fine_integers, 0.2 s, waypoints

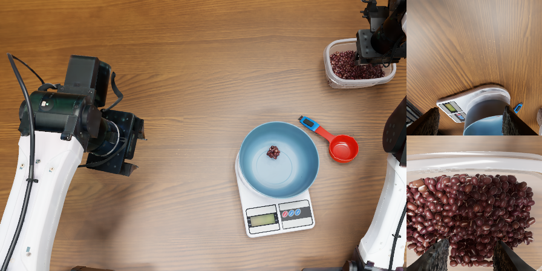R 487 -345 83, 8 3 -100, 1 -100 -3, 32. L 250 167 209, 8 -29 -95, 96 -25 15, 48. Camera 33 42 912, 33 0 -95, -4 -100 -1
48741,-34513,8265,-31132,-140,-1288,3166,24968,16691,20887,22723,17213,-1681,4789

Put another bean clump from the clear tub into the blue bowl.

49078,-33836,6637,-31410,-199,-812,3186,24974,16686,20888,22718,17226,-1660,4804
